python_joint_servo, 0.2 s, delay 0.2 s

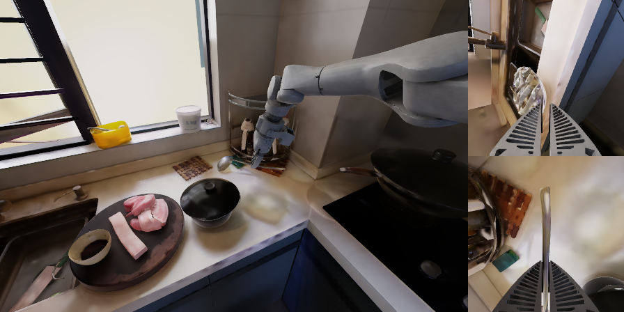R joints 55 -17 -121 -61 -129 32 -50, 688 -58 118, 22 20 -95, -97 6 -21, 11. L joints -159 43 -50 -130 -21 2 50, 4 681 82, 48 59 -65, -45 -48 -76, 14. Base. Camera 49 24 582, 84 0 -55, 0 -100 0
right.servo_j([0.953, -0.290, -2.114, -1.067, -2.249, 0.550, -0.879])
right.gripper.move(0.011)
left.servo_j([-2.780, 0.744, -0.872, -2.275, -0.369, 0.039, 0.869])
left.gripper.move(0.014)
base.move(0.000, 0.000, 0.000)

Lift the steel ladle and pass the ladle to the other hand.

right.servo_j([1.102, -0.291, -2.104, -1.295, -2.165, 0.606, -0.889])
right.gripper.move(0.000)
left.gripper.move(0.015)
